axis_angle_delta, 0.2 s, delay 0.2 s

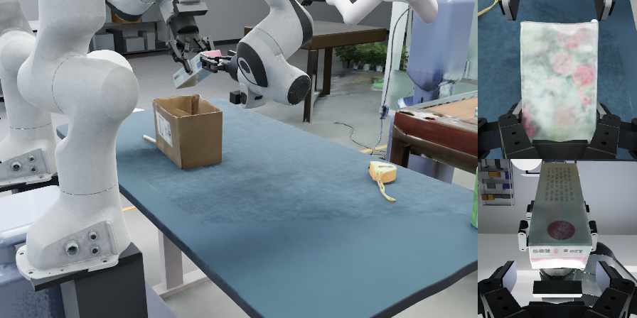R 429 -37 323, -2 100 9, -100 -2 -1, 76. L 425 51 281, 2 -61 -79, -100 -2 -1, 56. Camera -253 -1166 539, 52 78 -36, 83 -55 -1

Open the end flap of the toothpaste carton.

right position: -0.1 0.2 -0.1; rotation: 0.86 -0.44 0.26 0.1
left position: 0.1 0.0 -0.1; rotation: 0.95 0.22 -0.24 0.1; gripper: 1.6
